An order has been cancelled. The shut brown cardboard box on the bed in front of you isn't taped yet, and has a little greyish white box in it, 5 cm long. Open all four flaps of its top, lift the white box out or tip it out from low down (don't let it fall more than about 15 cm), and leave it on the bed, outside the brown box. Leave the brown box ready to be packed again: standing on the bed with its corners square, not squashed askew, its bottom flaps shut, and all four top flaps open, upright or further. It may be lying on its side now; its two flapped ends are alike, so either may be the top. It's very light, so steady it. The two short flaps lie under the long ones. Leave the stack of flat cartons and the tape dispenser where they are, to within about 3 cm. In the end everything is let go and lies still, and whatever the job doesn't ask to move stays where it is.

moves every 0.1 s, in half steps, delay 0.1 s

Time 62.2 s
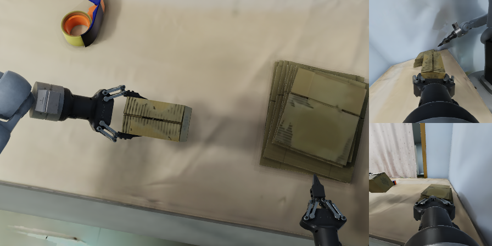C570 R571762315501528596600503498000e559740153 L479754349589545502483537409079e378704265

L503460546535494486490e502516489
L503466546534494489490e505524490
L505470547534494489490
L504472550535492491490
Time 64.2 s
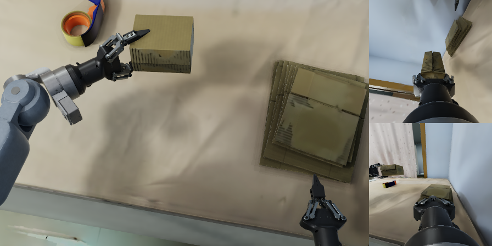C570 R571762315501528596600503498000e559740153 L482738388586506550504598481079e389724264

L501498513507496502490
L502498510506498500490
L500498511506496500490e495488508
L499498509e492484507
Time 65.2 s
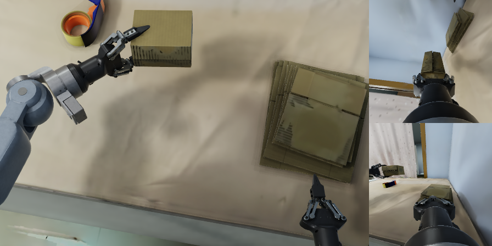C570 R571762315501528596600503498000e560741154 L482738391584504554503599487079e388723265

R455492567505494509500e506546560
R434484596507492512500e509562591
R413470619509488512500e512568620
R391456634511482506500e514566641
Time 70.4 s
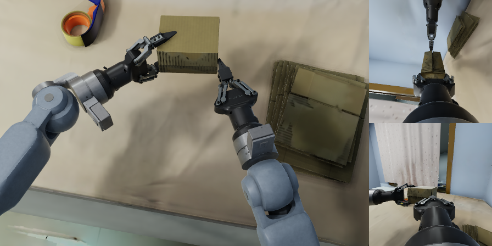C570 R518734372473514595596500528000e567759223 L497737386585504553504599487079e389723267

R495500498 L496506512
R495500498 L497506514
R496500500 L497508514
L498508511e500492511
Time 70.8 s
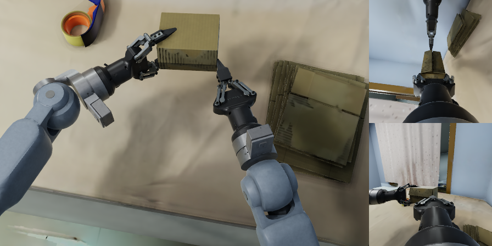C570 R517734372472514595596500528000e567759223 L497737389584504554504599487079e391724268

L497510510e500492511
L495510510
L497508508
L498504505
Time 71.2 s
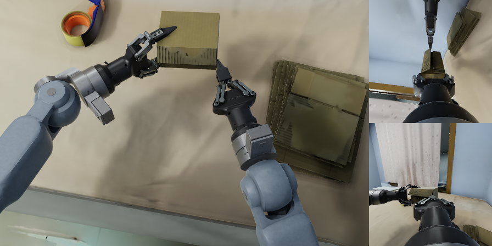C570 R517734372472514595596500528000e567759223 L497739390584504554504599487079e391723270

hold
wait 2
L493500503
L484498504
L487482501
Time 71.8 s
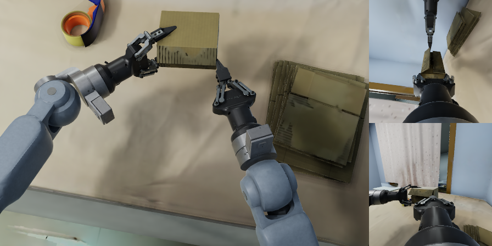C570 R517734372472514595596500528000e567759223 L497739390584504553503599487079e391723270

L490466497
R504500500 L510470494500494500490
R504500500 L525486492500490500490
R504500500 L523510487498490501490
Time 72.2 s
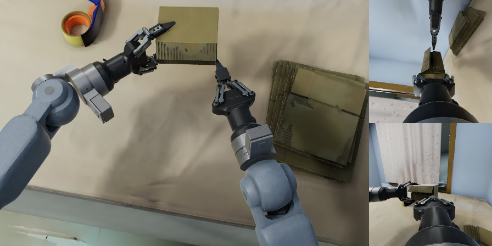C570 R516734372472514595596500528000e567759223 L497734390583504556504599487079e390722269

R504500500 L512522491499490503490
L509532501499494503490
L514538509
L519550505
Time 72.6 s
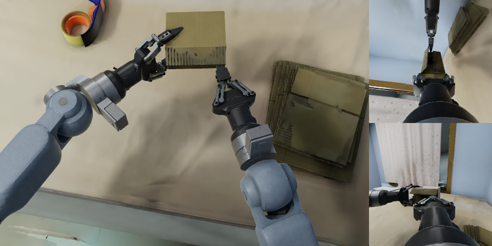C570 R517734372472514595596500528000e567759223 L501739389580505560503599486079e391724268

L521554498
L538508494
L552460495
L540440476
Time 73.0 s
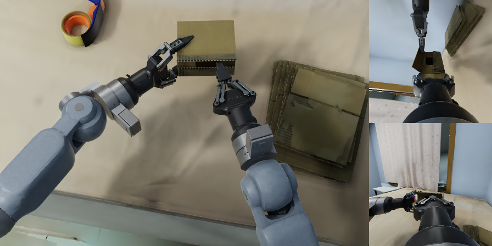C570 R517734372472514595596500528000e567759223 L508745389579507560503599485079e395728269

L519458454e485502473
L500480466e484502476
L498472490
L493476520
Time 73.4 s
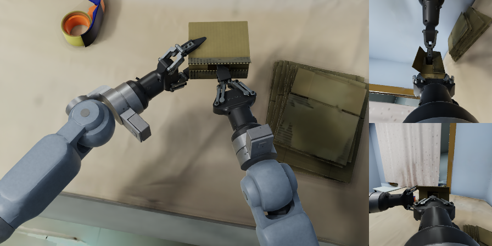C570 R517734372472514595596500528000e567759223 L512737383580506560503599485079e394728267

L491488533
L492486540
L491482538
L493474533
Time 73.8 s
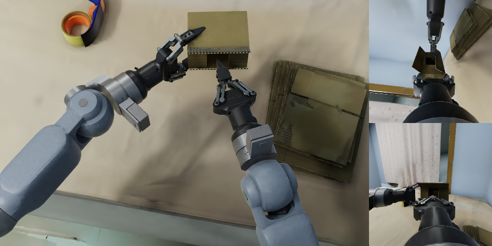C570 R517733372472513595596500528000e567759223 L512734388580506560503599486079e396728270

L494470530
L498454518
L501444508
L501460502
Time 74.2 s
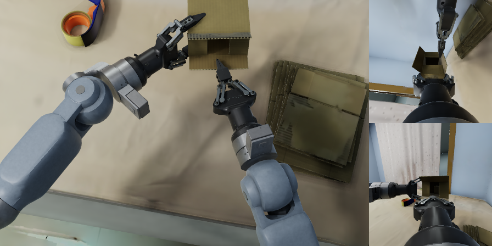C570 R517734372472514595596500528000e567759223 L512727392580506560503599485079e397727273

L495484504e501504497
L493502503e502508495
L494500502
L496502501
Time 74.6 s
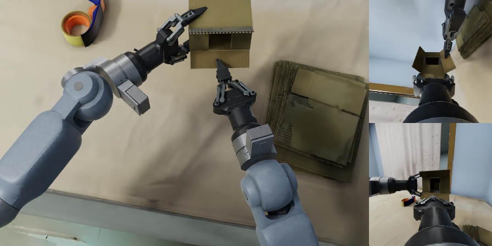C570 R517734372472514595596500528000e567759223 L513723392580506560503599486079e398727274

L496500501
L496500501
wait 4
L504530494
L511558489
L513552489
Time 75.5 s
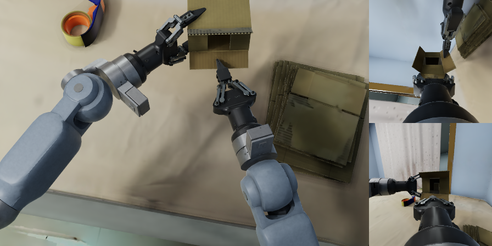C570 R517734372472514595596500528000e567759223 L512726392579505561503599487079e398728273

L512536480
L509524473
L512522459
L510504453
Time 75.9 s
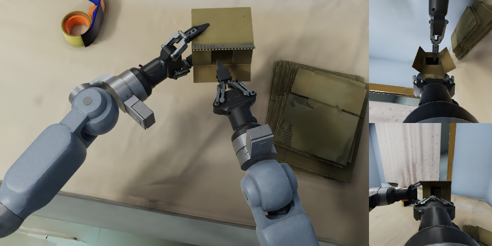C570 R517734372472514595596500528000e567759223 L514734387579506561503599486079e398730270

L519492471e501512485
L528494489e518518497
L524498512
L513502527
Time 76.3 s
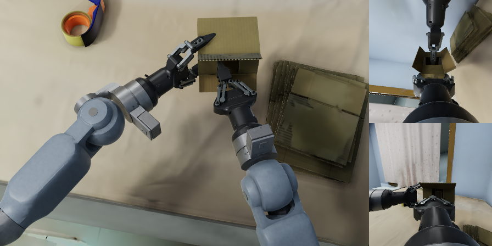C570 R518734372473514595596500528000e567759223 L517734383579506561503599486079e399732268

R493500498 L515502533
R493500498 L520502531
L527504526
L527504526
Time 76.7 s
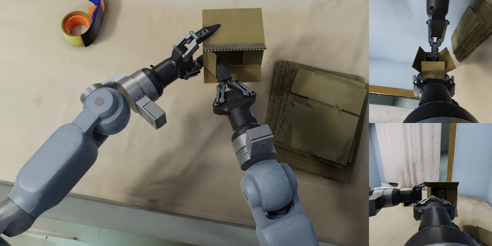C570 R517734372472514595596500528000e567759223 L521734389579506561503599486079e404733272

L542502514
L555500502
L510498487501486502490
L456498481499470503490
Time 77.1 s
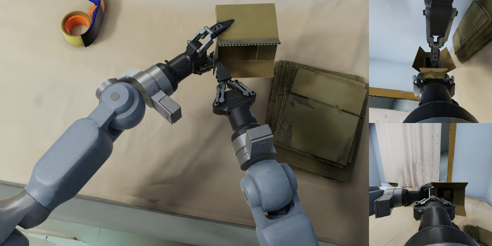C570 R517734372472514595596500528000e567759223 L527734392578506563503599486079e409735275

L433500472500466504490e467518438
L440494467501468504490e478518442
L438492468499468503490
L437494471499468503490
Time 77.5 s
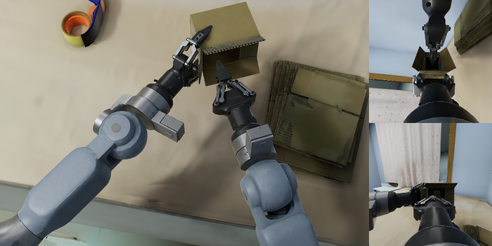C570 R517734372472514595596500528000e567759223 L513735388559509580504599486079e404738265

L446490465501470504490
L454494460500472504490
L488490451501486502490e512526459
L518490446e520532458
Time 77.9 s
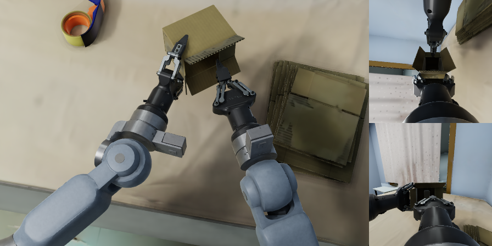C570 R517734372472514595596500528000e567759223 L502734382540511591503599487079e401740257

L508494460
L485494478
L474498504e503510475
L478502519e514516480
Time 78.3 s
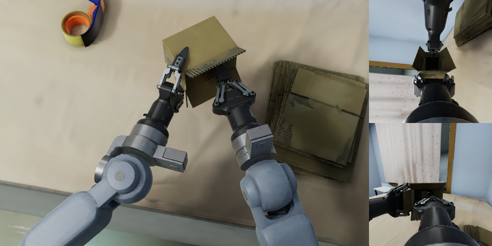C570 R516734372472514595596500528000e567759223 L502733375541511591504599487079e402743250

R507500502 L469504525
R507500502 L462504523
R510498503 L458502514
R510498503 L460502507e491500478
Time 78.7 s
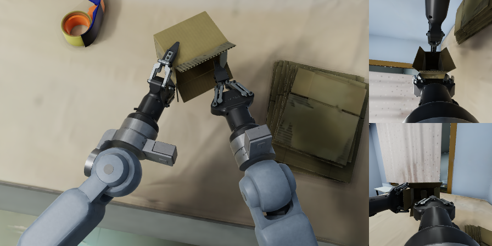C570 R516734372472514595596501529000e567759223 L496734379540510591504599487079e402744247

L475504501e501506480
L483502494
L487500490
L487498488
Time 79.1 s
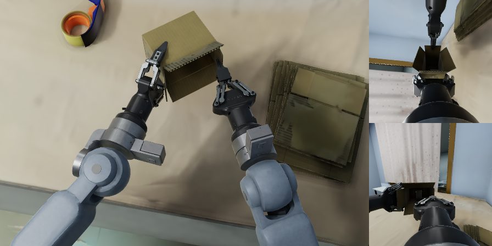C570 R517734372472514595596500528000e567759223 L490734379540511591504599487079e400744244

L490496491
L493498492
L493498492
L491498493
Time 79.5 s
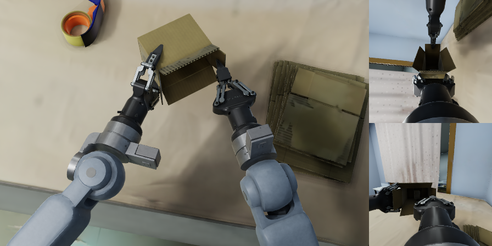C570 R517734372472514595596500528000e567759223 L488734377540511591504599487079e398743241

L491496493e501502487
L493496494e504504488
hold
hold
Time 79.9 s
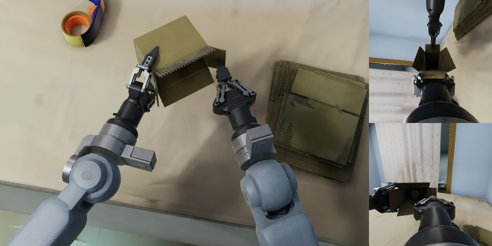C570 R517734372472514595596500528000e567759223 L486734376540511591504599487079e398742239

hold
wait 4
L492506529
L481510557
L477508552
